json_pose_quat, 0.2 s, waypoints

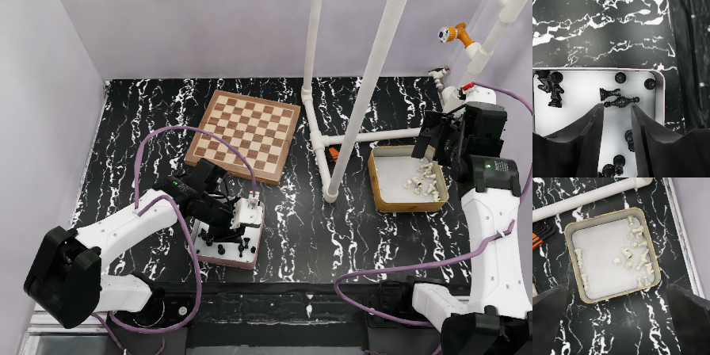R 294 -356 276, 78 -20 -59, -23 -97 3, 92. L 164 91 97, -11 -70 -71, -99 16 0, 25. Camera -188 22 969, 51 1 -86, 1 -100 -1
{"right": {"position": [0.294, -0.356, 0.276], "rotation": [0.065, 0.886, -0.096, 0.449], "gripper": 0.092}, "left": {"position": [0.164, 0.091, 0.097], "rotation": [0.291, 0.600, -0.702, 0.249], "gripper": 0.025}}

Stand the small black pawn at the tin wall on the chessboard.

{"left": {"position": [0.161, 0.092, 0.097], "rotation": [0.295, 0.604, -0.700, 0.242], "gripper": 0.024}}
